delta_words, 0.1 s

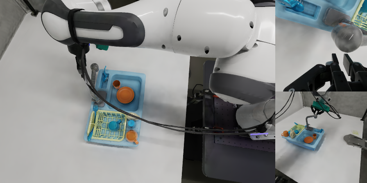R -231 563 269, -13 90 -41, 25 -37 -90, 18. Camera 829, 0 95 32, 100 0 0

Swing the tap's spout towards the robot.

R right 18 away 1 tipaway 0 open 1
